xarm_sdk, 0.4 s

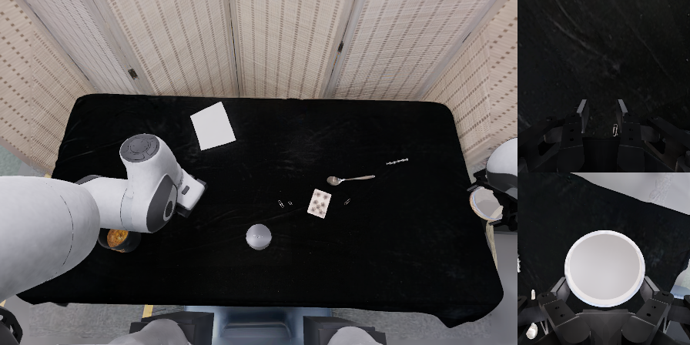R 358 -542 205, 0 0 -100, -95 -32 0, 81. L 367 221 97, -2 1 -100, -90 44 2, 33. Camera 133 -9 861, 41 2 -91, 4 -100 -1
right.set_servo_cartesian([358.1, -541.8, 205.3, 179.8, 0.0, -71.6])
right.set_gripper_position(813)
left.set_servo_cartesian([367.2, 220.5, 96.7, 179.1, -0.1, -116.4])
left.set_gripper_position(332)

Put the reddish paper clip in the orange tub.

right.set_gripper_position(420)
left.set_servo_cartesian([378.8, 276.3, 67.1, 179.8, -0.1, -120.5])
left.set_gripper_position(333)
